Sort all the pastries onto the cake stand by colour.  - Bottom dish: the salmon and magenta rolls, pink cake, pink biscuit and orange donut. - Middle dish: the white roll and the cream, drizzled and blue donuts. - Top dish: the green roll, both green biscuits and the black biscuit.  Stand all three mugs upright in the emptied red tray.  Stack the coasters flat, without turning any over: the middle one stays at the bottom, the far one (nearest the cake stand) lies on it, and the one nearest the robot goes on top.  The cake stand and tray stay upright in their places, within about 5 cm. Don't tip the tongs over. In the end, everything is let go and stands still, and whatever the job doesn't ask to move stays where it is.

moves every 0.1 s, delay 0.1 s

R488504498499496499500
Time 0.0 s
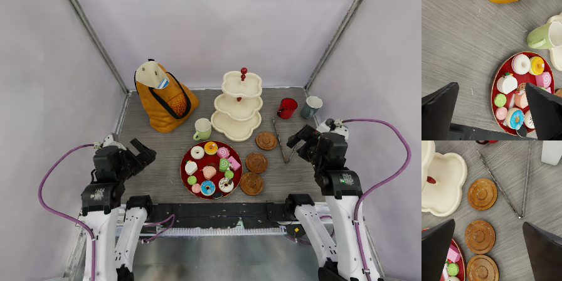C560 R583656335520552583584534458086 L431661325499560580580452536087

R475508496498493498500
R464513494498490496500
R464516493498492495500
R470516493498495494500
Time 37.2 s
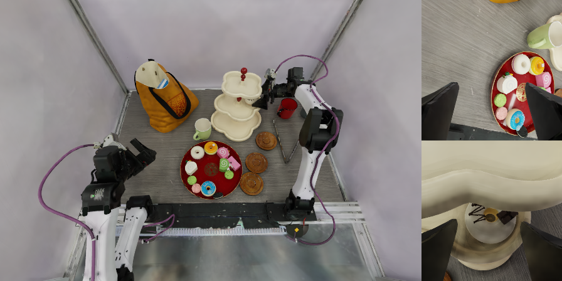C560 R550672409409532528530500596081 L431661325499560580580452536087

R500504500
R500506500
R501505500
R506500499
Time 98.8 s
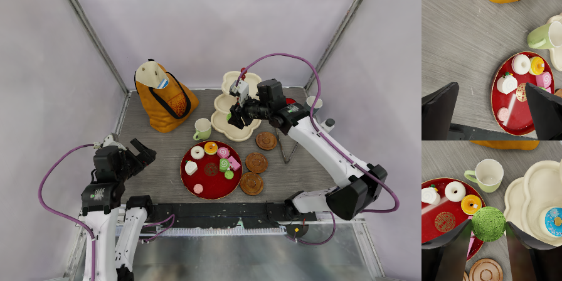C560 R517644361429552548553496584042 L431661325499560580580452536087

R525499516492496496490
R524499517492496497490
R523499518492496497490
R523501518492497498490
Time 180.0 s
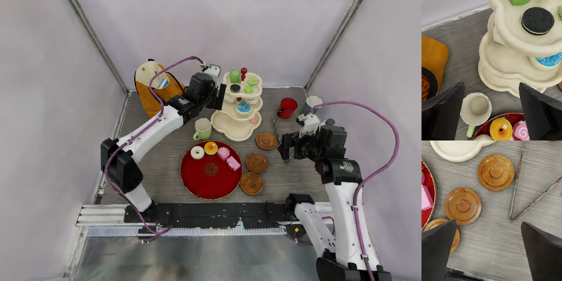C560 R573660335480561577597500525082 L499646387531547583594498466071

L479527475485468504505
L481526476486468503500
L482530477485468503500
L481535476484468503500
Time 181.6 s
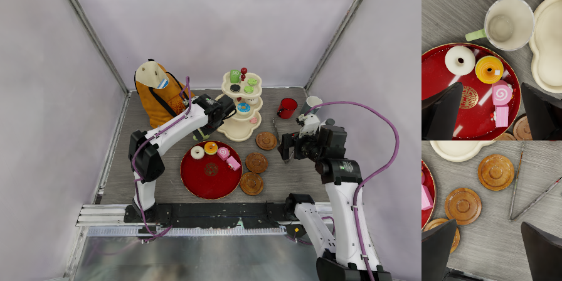C560 R573660335480561577597500525082 L489673361471584546575490566078

L475538474485475498500
L477530479488478498500
L484517484492485500500
L487512487494488499500
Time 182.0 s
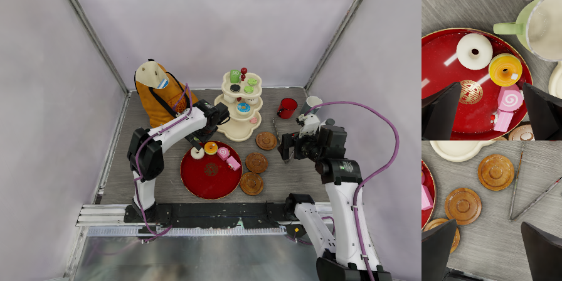C560 R573660335480561577597500525082 L484684355467590529558496581081

L488508489495490499500
L486509488495490500500
L485507489495490500500
L487506489496491500500
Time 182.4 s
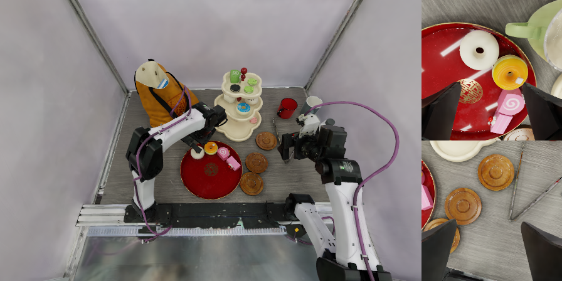C560 R573660335480561577597500525082 L483688353468592523551496586081

L487505489496491500500
L487505489496492500500
L487503491496493501500
L488501492496495502500
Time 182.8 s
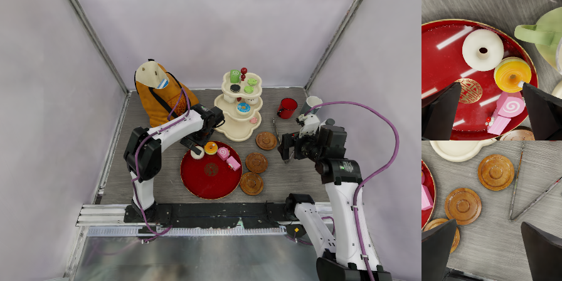C560 R573660335480561577597500525082 L482690352470593520545496589081

L489499493497497503500
L489499492497498504500
L489499492497498504500
L488498491496498504500
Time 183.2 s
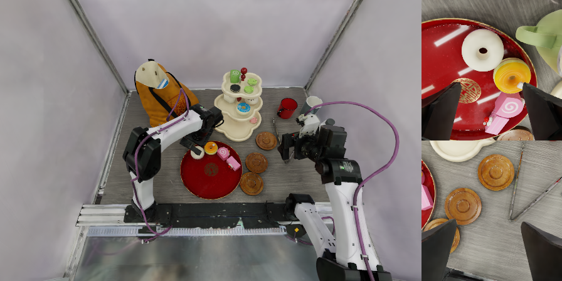C560 R573660335480561577597500525082 L482691352471594519543495590081

L489498492496498504500
L489498492496499504500
L492499493497499504500
L495499496
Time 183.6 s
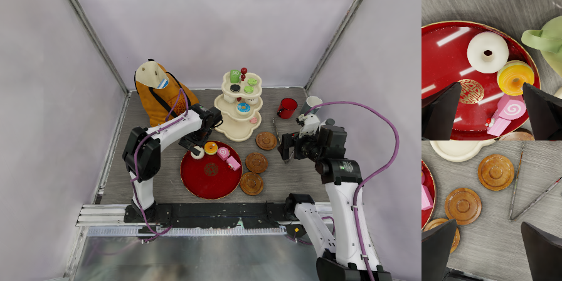C560 R573660335480561577597500525082 L480691351469593517542498591081

L498499498
hold
L501499502
L502499502
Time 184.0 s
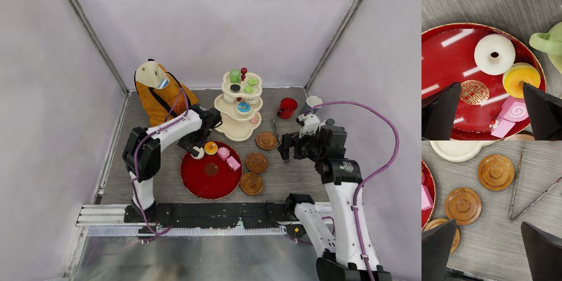C560 R573660335480561577597500525082 L479691350467593515541501591081

L502499503
L502499503
L501499503
L501499503
L501500502
L501500502
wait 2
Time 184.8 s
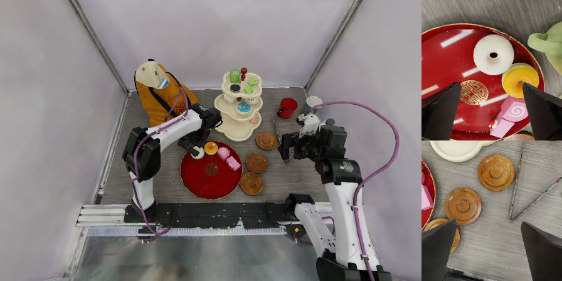C560 R573660335480561577597500525082 L479690350467593515541500591081

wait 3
L499514501
L498526501500501499500
L497527501
L496530500
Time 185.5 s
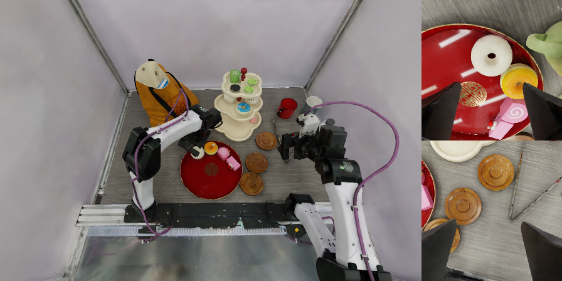C560 R573660335480561577597500525082 L479693350467593516541499591081

L498526503
L497527503
L497526501
L497522501499502500500
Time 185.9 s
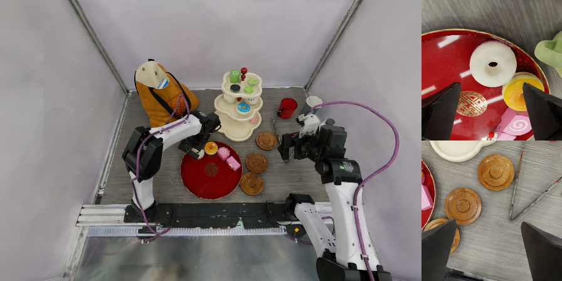C560 R573660335480561577597500525082 L478699351468593517541498591081

L497521500498502501505
L496521499498502501505
L496522498498502502500
L494523497497502502500
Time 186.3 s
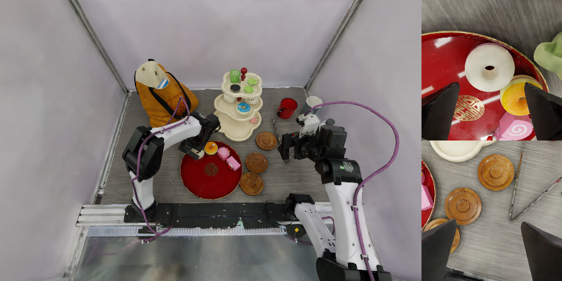C560 R573660335480561577597500525082 L478701351469593518541496591085

L494522498497502502500
L495520498497502502500
L495517497497502502500
L495515497497502502500
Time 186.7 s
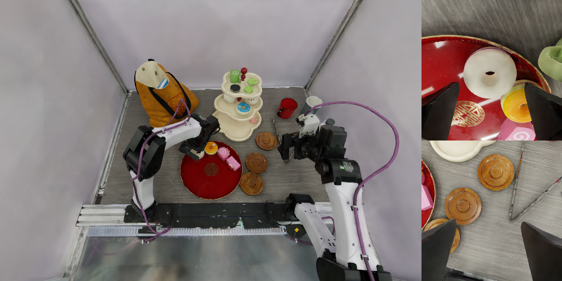C560 R573660335480561577597500525082 L478704352469593518542496591085

L494514496497502502500
L494513495497501502500
L494513495497501502500
L495510496497501502500
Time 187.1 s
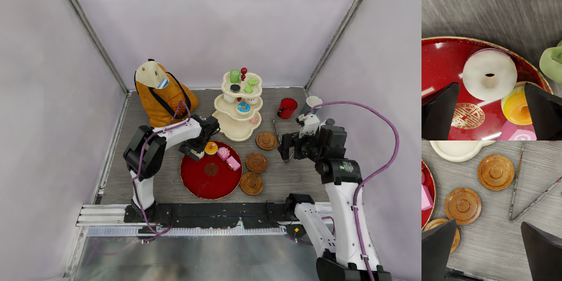C560 R573660335480561577597500525082 L478705351469593518542497590085

L498507498
L499503499
hold
hold
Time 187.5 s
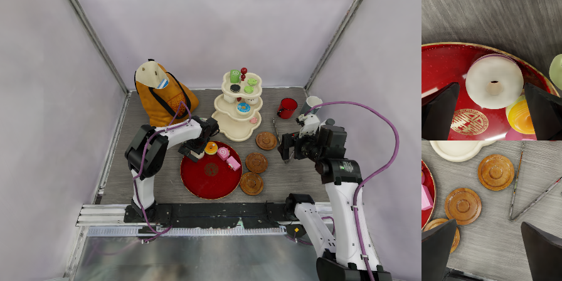C560 R573660335480561577597500525082 L477708351468593517543499590085

hold
hold
L500499500500500500469
L500499500500500500469
L500499500500500500477
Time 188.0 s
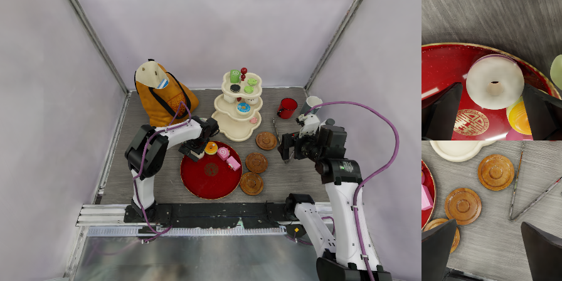C560 R573660335480561577597500525082 L477708351467593517543499590069

L500499500500500500493
L500499500500500500493
L500499500500500500493
L500493498
L500488496
L500478492
L500467489
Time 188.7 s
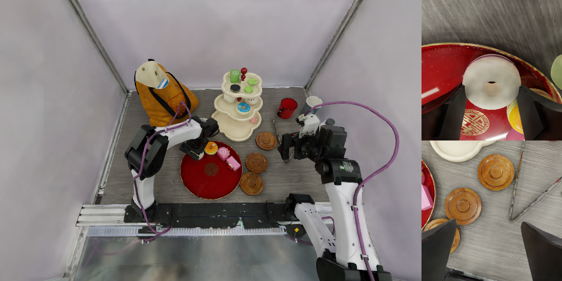C560 R573660335480561577597500525082 L476708350467593516543500590061

L501457487
L503449488502499498490
L504459490502499498490
L503473491
